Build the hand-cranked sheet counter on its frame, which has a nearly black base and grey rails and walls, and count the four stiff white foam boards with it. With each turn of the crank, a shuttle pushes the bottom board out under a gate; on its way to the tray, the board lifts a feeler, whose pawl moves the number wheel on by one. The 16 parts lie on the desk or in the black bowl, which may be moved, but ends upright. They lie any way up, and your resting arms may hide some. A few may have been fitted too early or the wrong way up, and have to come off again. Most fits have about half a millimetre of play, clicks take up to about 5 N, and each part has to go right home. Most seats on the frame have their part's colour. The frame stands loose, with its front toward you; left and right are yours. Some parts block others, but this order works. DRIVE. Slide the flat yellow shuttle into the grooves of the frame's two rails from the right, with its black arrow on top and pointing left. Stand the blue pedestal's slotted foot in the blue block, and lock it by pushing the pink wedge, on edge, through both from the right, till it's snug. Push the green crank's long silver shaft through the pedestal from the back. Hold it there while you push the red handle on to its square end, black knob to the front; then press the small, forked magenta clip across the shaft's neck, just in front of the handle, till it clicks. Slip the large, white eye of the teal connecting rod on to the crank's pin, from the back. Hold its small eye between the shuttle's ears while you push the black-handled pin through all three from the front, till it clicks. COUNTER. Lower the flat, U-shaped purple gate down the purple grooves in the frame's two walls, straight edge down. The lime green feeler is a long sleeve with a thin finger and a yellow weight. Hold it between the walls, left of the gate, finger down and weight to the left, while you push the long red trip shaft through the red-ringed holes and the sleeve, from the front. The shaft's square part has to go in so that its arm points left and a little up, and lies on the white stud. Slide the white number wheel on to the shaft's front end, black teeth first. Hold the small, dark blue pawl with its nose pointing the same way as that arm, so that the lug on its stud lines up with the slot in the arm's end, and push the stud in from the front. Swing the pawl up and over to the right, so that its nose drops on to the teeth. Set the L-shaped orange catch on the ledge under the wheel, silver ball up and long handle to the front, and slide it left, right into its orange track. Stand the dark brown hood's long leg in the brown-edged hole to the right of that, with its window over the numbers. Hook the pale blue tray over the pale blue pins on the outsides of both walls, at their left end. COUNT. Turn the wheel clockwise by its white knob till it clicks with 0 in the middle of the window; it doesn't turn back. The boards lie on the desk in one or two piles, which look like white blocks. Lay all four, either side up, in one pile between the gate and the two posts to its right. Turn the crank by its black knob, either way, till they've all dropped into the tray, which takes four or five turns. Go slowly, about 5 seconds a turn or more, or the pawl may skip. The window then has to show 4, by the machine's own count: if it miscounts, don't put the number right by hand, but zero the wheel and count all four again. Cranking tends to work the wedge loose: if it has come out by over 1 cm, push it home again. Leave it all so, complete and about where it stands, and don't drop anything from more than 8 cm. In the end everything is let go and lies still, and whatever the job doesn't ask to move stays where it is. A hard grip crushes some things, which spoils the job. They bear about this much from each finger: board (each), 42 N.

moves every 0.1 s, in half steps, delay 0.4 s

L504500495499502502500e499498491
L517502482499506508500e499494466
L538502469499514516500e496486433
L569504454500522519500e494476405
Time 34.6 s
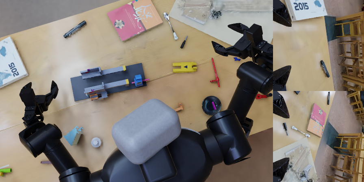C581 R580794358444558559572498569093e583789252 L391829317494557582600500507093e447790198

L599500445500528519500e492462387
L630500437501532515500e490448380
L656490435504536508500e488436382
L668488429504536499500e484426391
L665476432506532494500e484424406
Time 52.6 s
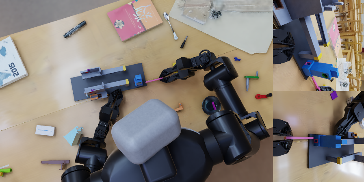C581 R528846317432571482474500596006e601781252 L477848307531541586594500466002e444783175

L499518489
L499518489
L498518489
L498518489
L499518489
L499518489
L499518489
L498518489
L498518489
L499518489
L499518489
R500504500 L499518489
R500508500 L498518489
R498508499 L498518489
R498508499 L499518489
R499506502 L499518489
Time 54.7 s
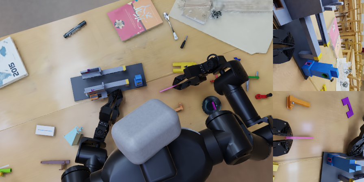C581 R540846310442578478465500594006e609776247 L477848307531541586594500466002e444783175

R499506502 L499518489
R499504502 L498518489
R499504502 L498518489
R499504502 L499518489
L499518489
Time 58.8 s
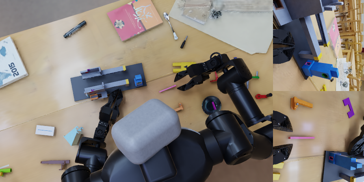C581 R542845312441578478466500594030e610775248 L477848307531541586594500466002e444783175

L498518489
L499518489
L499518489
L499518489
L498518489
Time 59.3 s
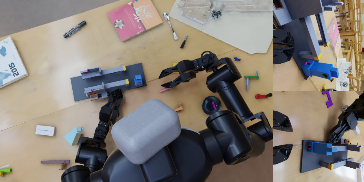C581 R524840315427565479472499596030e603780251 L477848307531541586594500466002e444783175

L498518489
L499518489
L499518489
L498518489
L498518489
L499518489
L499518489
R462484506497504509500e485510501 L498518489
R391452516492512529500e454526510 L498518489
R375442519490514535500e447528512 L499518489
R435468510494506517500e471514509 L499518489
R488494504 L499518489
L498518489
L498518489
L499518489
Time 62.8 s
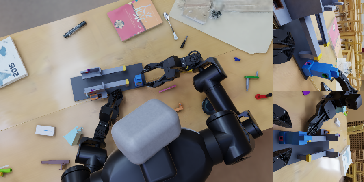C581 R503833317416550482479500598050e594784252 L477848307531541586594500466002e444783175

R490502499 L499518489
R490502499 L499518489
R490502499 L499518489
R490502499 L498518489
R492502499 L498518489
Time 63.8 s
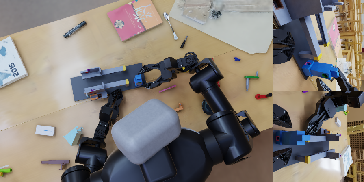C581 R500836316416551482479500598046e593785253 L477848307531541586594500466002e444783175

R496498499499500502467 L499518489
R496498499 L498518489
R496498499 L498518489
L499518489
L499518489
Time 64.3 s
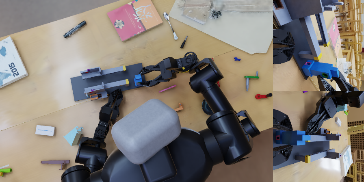C581 R499836316416551482479500598034e592785253 L477848307531541586594500466002e444783175

L498518489
L498518489
L499518489
L499518489
L498518489
L498518489
L499518489
L499518489
L498518489
R498496499 L498518489
R498492499 L499518489
R500490500 L499518489
R500486500 L498518489
R500484500 L498518489
R500482500 L499518489
R500486500 L499518489
R502488501 L498518489
R502492501 L499518491
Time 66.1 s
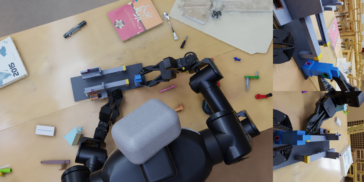C581 R499835316416551482480501598034e592785253 L477848307531541586594500466002e444783175

R502496501 L499518491
R504498501 L499518491
R504498501 L499518489
L498518489
L498518489
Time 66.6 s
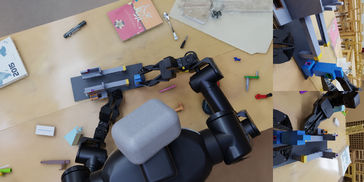C581 R499832316415550482479500598034e593785252 L477848307531541586594500466002e444783175

L499518489
L499516491
L499518489
L499518489
L499518489
L499518489
L499516489
R502494501 L499518489
R502486501 L499518489
R501482503 L499518489
R499482502 L499518489
R498488499 L499518489
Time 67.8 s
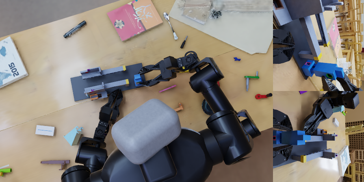C581 R499832316415550482479500598034e593785252 L477848307531541586594500466002e444783175

R496494499 L499518489
L499518489
L499518491
L498518489
L498518489
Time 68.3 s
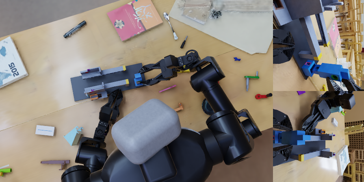C581 R499828316416550482479500598034e594785252 L477848307531541586594500466002e444782175

L499518489
L499518489
L499518489
L499518489
L499518489
L498518489
L498518489
L496500482496500501528
L492484474497500501528
L491468471500500500521
L486456480504500499508
L486470493
L489486501
L495492502
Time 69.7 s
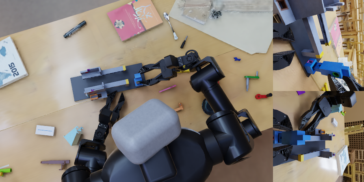C581 R499828316415550482479500598034e594785252 L477847304531543585594499465024e443781172

L494492504
L494494504
L494494504
L495494502
L497494503
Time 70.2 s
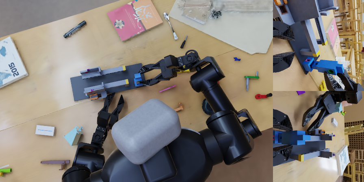C581 R499828316415550482479500598034e594785252 L476843301532542585594499465028e442778169

L497496503
L497498503
L497498503
L497498503
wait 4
R508498482503496499490e516494491
R519494445506490500490e542480476
R523496434506488502490e550476473
R516502459500492500490e527486484
R506502489
hold
hold
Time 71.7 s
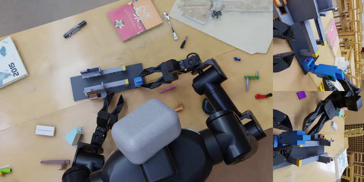C581 R501827310416550480475497597034e598783250 L475842301532542585594500465028e442778168

hold
R508516458501496498490e520488484
R518538379497486497490e552466459
R522542351491484497490e556458454
R513524412490490499490e530476474
R504506476
hold
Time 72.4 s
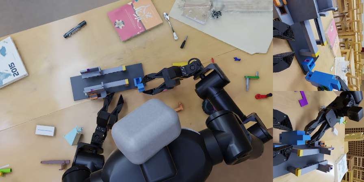C581 R503829301417550477471496596034e603780247 L475842302532542585594500465028e442778168

hold
hold
R502504501
R502508501
R500510500
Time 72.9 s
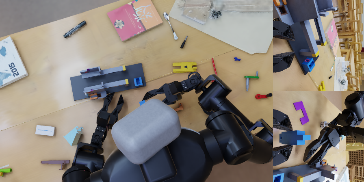C581 R505833287419550469465501594034e609776242 L475842302531542585594500465028e442778168

R498510499
R497508501
R499506502
R499508502
R497510501
R497508501
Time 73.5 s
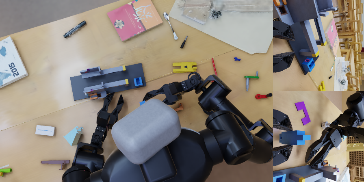C581 R505835286419550469465501594034e608776242 L475842302531542585594500465028e442778168

R497506501
R497506501
R497506501
R499506502
R499504502
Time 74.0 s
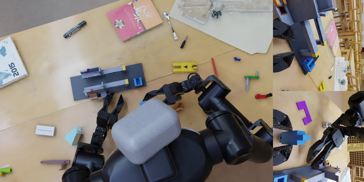C581 R505836286419550469465501594034e608776242 L475842302531542585594500465028e442778168

hold
hold
hold
hold
hold
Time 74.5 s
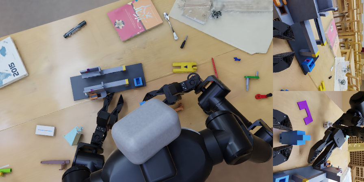C581 R505838286419550469465501594034e608777243 L475842302531542585594500465028e442778168

R500500500500500500526
R500500500500500500526
R509494503500500500523
R519490506500500500510
R525488508
R525488507
R516494503
R509500499
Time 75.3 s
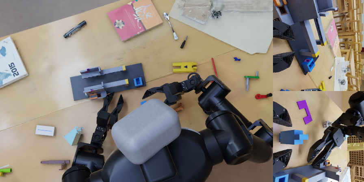C581 R506837287419550469465500594057e608777243 L475842302531542585594500465028e442778168

R503500497
R503500497
hold
R504502499
hold
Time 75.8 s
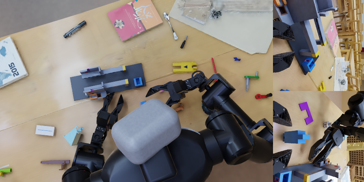C581 R509835288419550470465500594058e610775243 L475842302531542585594500465028e442778168

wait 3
R526512522501504492500e508494507
R595534579503510473500e525480526
R675544643509520455500e544464545
R715522681514528448500e551452554
R700490668513528456500e544452551
R634478616510520472500e528466535
R555488549504508489500e511486517
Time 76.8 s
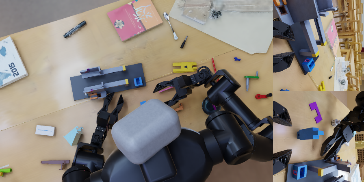C581 R523840298425560474470504595058e613772246 L475842302531542585594500465028e442778168

R509496510
hold
hold
hold
R527500520503504492500e505494504
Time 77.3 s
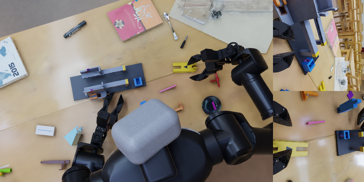C581 R557840327441580490487504599058e622764255 L475842302531542585594500465028e442778168

R581500553507516479500e513482511
R597496563508518477500e515478512
R554496533504510489500e508488507
R513500506
hold
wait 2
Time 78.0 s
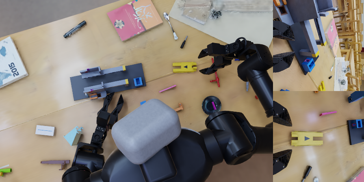C581 R570839335450586497496501600058e623761256 L475842302531542585594500465028e442778168

hold
R496508499500500500485
R492514499500500500485
R490516499500500500488
R494510500500500500495
R494508500
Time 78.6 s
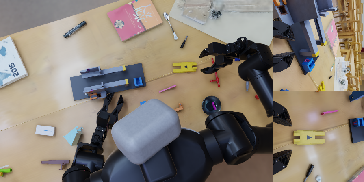C581 R571839336450587498497501600056e624761256 L475842302531542585594500465028e442778169

R493510502
R494512500
R494510500
R494508500
R493506502
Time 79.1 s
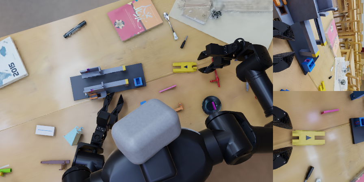C581 R570842335451587497497501600044e623762257 L475842302531542585594500465028e442778169

R494508500
R494508500
R494508500
R493508502
R495508502
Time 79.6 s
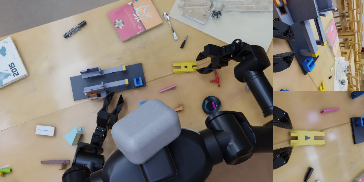C581 R568844335451587497497501600044e622763257 L475842302531542585594500465028e442778169

R496504501
R496504501
R494506500
R494508500
R496506501
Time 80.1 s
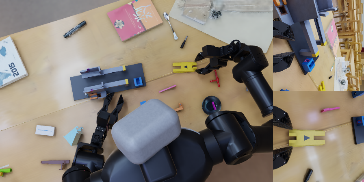C581 R567847335451587497497501600044e621764258 L475842302531542585594500465028e442778169

R497502501502498501460
R499500504502498501460
R499500502500500500467
R500502500500500500475
R500502500500500500475
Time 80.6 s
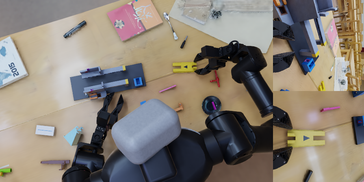C581 R566848335451587497496501600039e621764258 L475842302531542585594500465028e442778169

R500500500500500500475
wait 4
R470488500500496500490e491508508
R406452504501484496490e474524525
R354412507507474498490e460532543
R368408514511478504490e465526541
R438452508506490502490e482512521
R484488503
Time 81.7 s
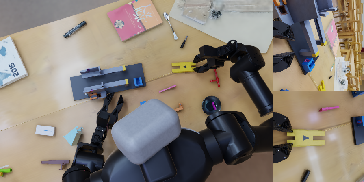C581 R562847335452588496494502600026e619765259 L475842302531542585594500465028e442778169

R497498501
hold
hold
R480500495e493506502
R436502482497498501490e471522511
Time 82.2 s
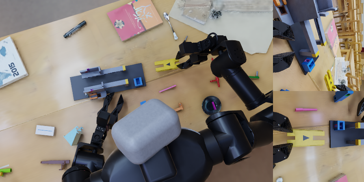C581 R543834336453588494483498599026e613770265 L475842302531542585594500465028e442778169

R382496468495496502490e444538521
R352484462496494505490e428542530
R356470463500492506490e430534531
R401472474501492504490e452520524
R455484489e479508512
R492496499
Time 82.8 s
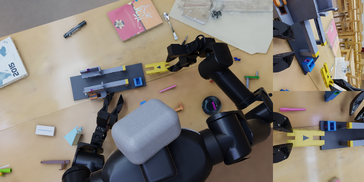C581 R528835332454588491483501599026e607775267 L475842302531542585594500465028e442778169

hold
hold
hold
R496498499
R492498499
